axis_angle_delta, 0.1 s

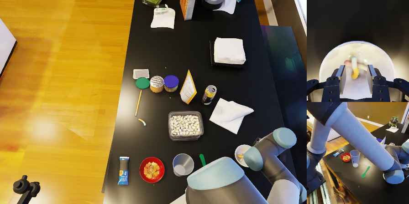R 434 -432 87, 0 1 -100, -95 31 0, 29. Camera 199 46 1116, 46 0 -89, 0 -100 0

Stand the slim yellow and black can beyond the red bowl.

position: 0.1 -0.1 1.7; rotation: -0.77 -0.63 -0.01 0.5; gripper: 6.9
